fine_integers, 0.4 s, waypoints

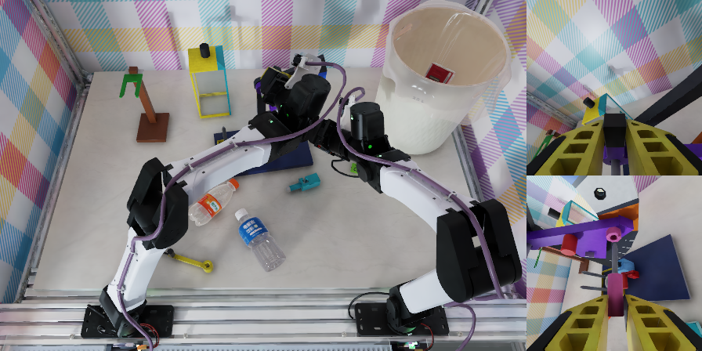R 398 -118 183, 68 57 -47, 9 -69 -72, 13. L 473 -32 295, 96 25 -16, 12 -81 -57, 18. Camera -166 -6 948, 50 1 -87, -1 -100 -1
39846,-11824,18317,-21715,2644,-8993,1336,47270,-3215,29486,-20091,3680,-15814,1792

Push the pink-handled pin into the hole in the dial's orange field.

40238,-11790,18530,-21630,2658,-9187,0,47261,-3209,29486,-20090,3681,-15809,0
